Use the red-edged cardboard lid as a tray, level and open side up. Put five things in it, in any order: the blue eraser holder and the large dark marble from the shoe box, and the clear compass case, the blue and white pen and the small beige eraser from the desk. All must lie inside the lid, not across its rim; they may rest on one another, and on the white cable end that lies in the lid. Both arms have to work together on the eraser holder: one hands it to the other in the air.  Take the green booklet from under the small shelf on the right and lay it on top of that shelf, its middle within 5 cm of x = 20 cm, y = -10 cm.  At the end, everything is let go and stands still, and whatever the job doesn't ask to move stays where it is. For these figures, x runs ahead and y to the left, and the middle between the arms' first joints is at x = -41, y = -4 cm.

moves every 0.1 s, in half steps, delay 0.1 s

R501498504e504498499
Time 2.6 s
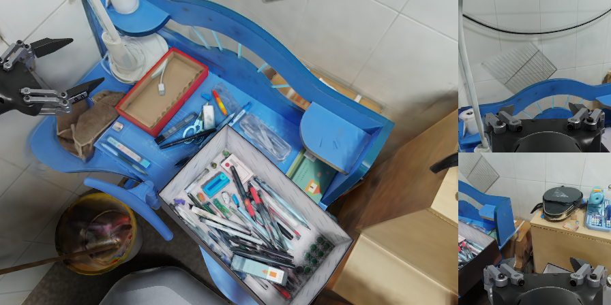C571 R588615198519556581597501477090e504585084 L447612332574526562564500423090e347622212

R504494519502496499500e517492500
R505488541503494498500e538484502
R503484559503492498500e554476503
R500482579505488497500e572468508
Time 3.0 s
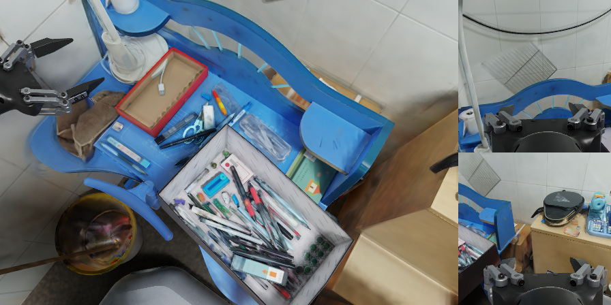C571 R589613205517554582598500480090e512582084 L447612332574526562564500423090e347622212

R495480597505486497500e589462515
R489482611506484501500e602458525
R479484626507484503500e612454536
R471492634506486505500e617454549
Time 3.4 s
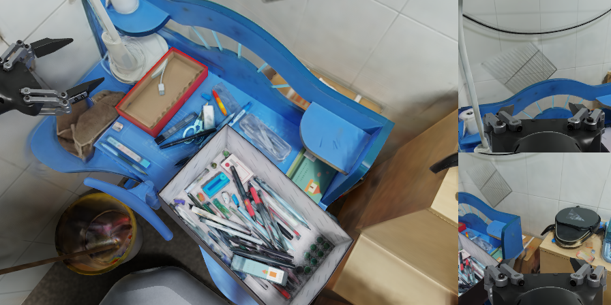C571 R587607232508548587600500491090e534573091 L447612332574526562564500423090e347622212

R455502640504486509500e620454564
R442512645503486510500e621456580
R429526644500488514500e616462597
R415538639497490520500e611468610
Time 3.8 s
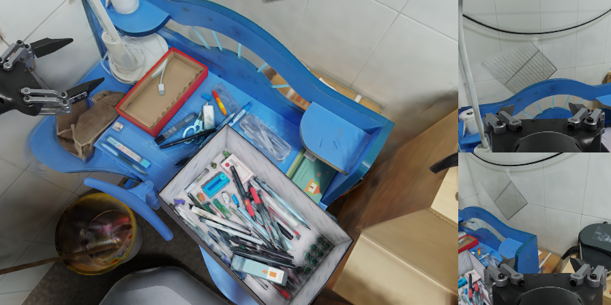C571 R577608259498546589600508498090e555566106 L447612332574526562564500423090e347622212

R402552631492492520500e600474623
R390564621490494520500e588484634
R378576605485494520500e576490640
R371588588481496521500e562496645
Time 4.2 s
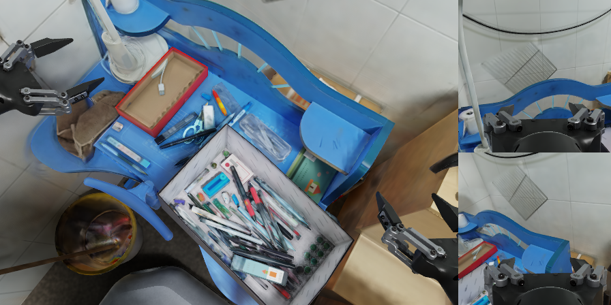C571 R555621285488552585597523500090e573562132 L447612332574526562564500423090e347622212

R368594570477498519500e546504647
R365602548473498517500e531512643
R363598529473498514500e518518635
R369596513474498511500e506520626
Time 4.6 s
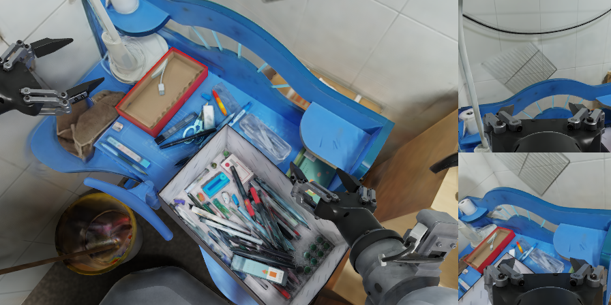C571 R528641296481564575594534495090e581563161 L447612332574526562564500423090e347622212

R377588497473496510500e498520614
R392578486475496506500e491522600
R408566482478498504500e487520585
R425554478480498502500e487518568
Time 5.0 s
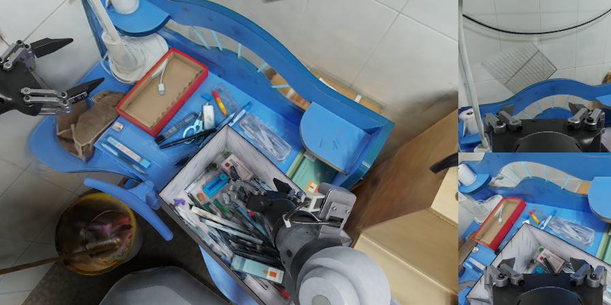C571 R506657294477575562592537489090e581567181 L447612332574526562564500423090e347622212

R446538482486498500500e489514547
R469522491493498500500e493508527
R488508497e497502510
hold
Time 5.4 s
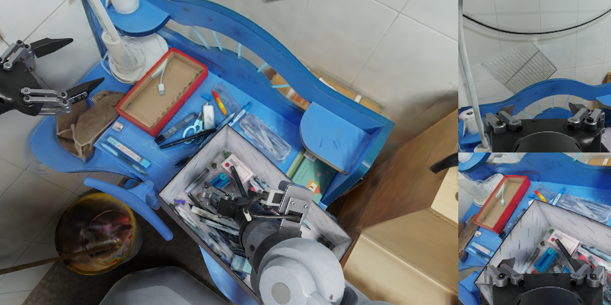C571 R498662292476579556592537488090e579569191 L447612332574526562564500423090e347622212

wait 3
R498512504492512499491
R496524508485526496491
R490514510490518497493
R490514510490518497488e480480558
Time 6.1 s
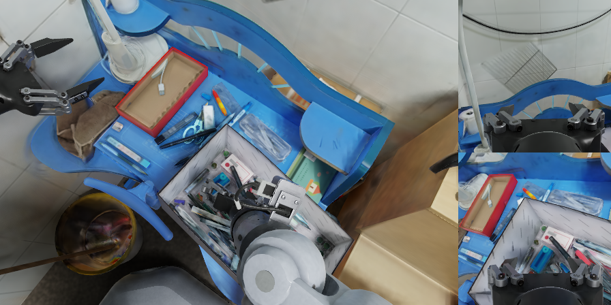C571 R498666292484584552591534475082e576570197 L447612332574526562564500423090e347622212

R497522512487526495490e471476573
R498516511490516493493
R500516510489518495488
R499520513487526495490
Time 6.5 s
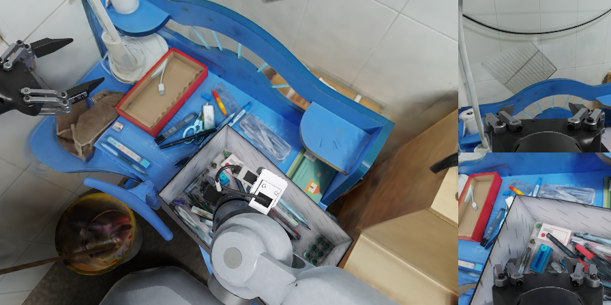C571 R498670294495589546586527457069e571569209 L447612332574526562564500423090e347622212

R492516513490518497493e474504546
R494516512488520497489e471508545
R501522512483528493490
R494512512490518497493
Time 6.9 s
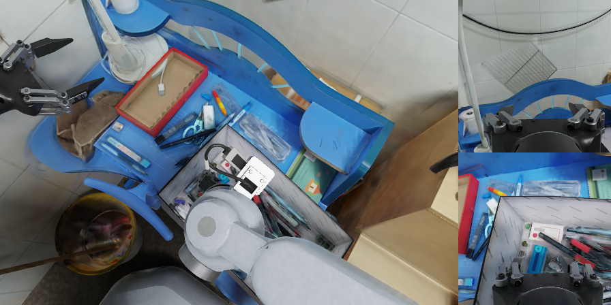C571 R497674295506593536578518440054e565571218 L447612332574526562564500423090e347622212

R497514512490520497484
R501520509484530494486e464542536
R493522515488522497491e465550530
R494526516492516499500
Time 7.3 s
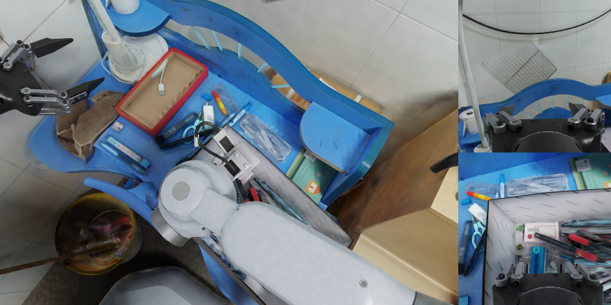C571 R497678296514596526568510427039e559576225 L447612332574526562564500423090e347622212

R500516510496510498500
R499516508
R501522509
R500520507e497524495
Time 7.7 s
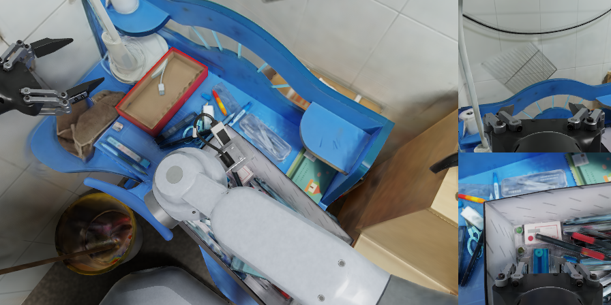C571 R497682298515596524565508424039e556581227 L447612332574526562564500423090e347622212

R503518505e498522494
R501520504
R505518507
R502514503
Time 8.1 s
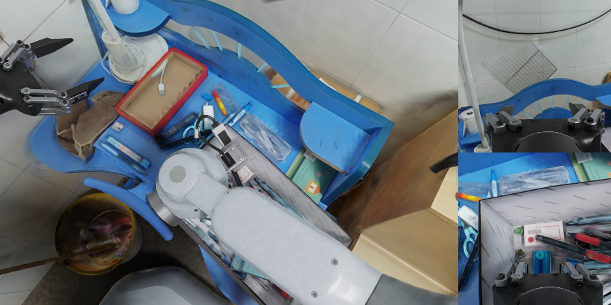C571 R497686299516596523565508424039e555584227 L447612332574526562564500423090e347622212

R500506503500498500475
R498502501500498500475
R501502502501500502483
R500502500501500502488
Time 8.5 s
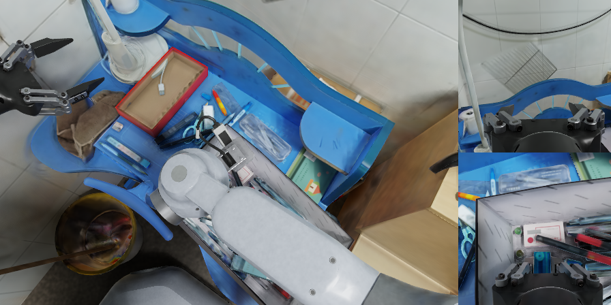C571 R497687299515596524565508425027e555584227 L447612332574526562564500423090e347622212

R500500500500500500488
R500500500500500500488
R499486496
R497472492
R494454492
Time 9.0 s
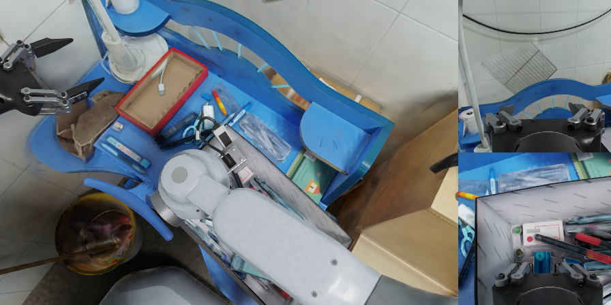C571 R497685298515596523565508424027e556583227 L447612332574526562564500423090e347622212

R493444493
R493450493
R494460495
R496478498
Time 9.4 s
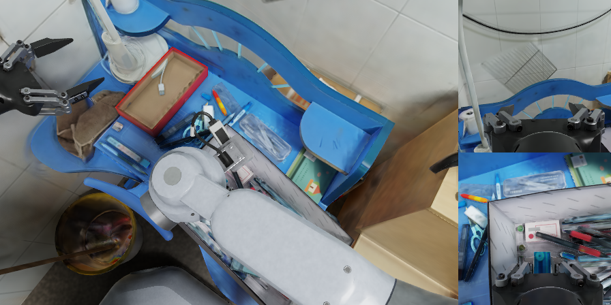C571 R496676296515596523565508425027e557579226 L447612332574526562564500423090e347622212

R498490501
R500496500
R501496502
R501496502
R501496502
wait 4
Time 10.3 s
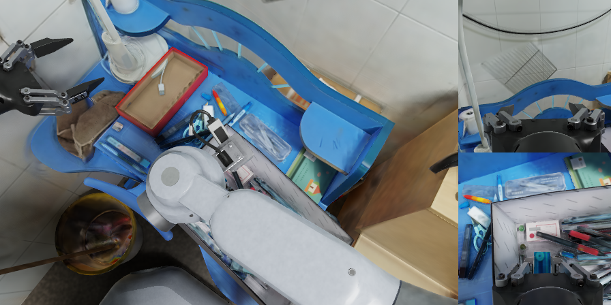C571 R496675296515596524565509425027e557577227 L447612332574526562564500423090e347622212

R503482515505496497490
R507466530508490494490
R508442553513482491490
R509426567516478488490
R508418580518476487490
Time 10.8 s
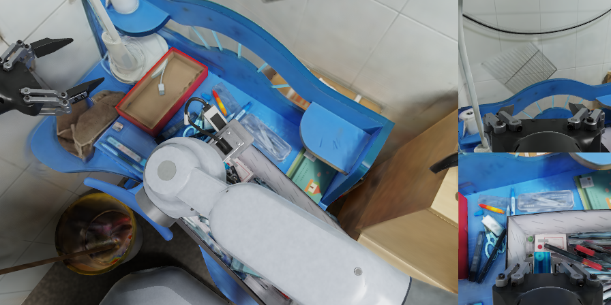C571 R498664306517593533574510433027e557572228 L447612332574526562564500423090e347622212

R507418586520474486490
R500424589522474486490
R494430588524476485490e488480514
R486440584523476484490e483490517
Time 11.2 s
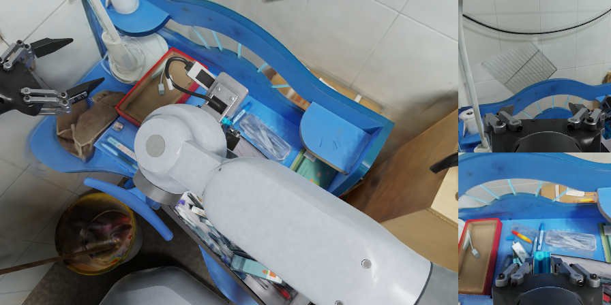C571 R498648324519584550586510450027e555564230 L447612332574526562564500423090e347622212

R479448581522476486490
R483460566517480490490
R492472547513486491490
R496488525505494494490
